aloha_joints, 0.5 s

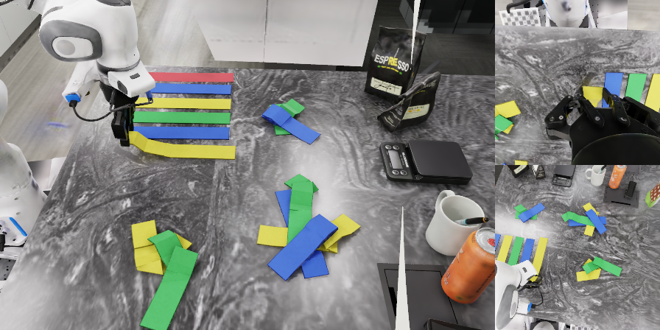R joints 4 -39 3 -161 5 117 10, 293 45 51, -10 4 -99, 13 99 2, 49. Camera 472 -766 711, 11 71 -70, 99 -14 1
[0.068, -0.676, 0.051, -2.815, 0.091, 2.045, 0.175, 0.55]

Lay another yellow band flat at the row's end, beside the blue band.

[0.088, -0.748, 0.087, -2.954, 0.113, 2.131, 0.223, 0.11]
